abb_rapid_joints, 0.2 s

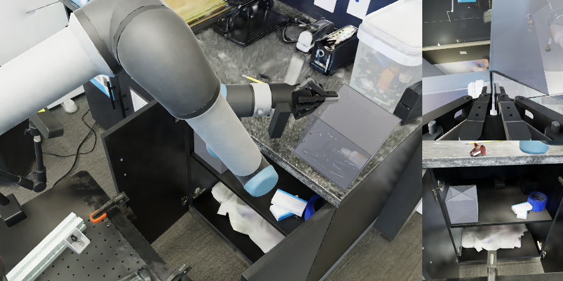R joints -190 -17 81 -238 -111 -262, 817 -89 562, 86 -50 -9, -3 13 -99, 3. Camera 156 -459 1179, 43 52 -74, 78 -63 0
MoveAbsJ [-189.5,-17.1,80.7,-238.1,-110.5,-262.4], vmax, fine, tool0;
g_MoveTo 3.2;

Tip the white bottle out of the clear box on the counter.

MoveAbsJ [-188.6,-13.8,77.9,-242.6,-111.2,-267.7], vmax, fine, tool0;
g_MoveTo 0.2;
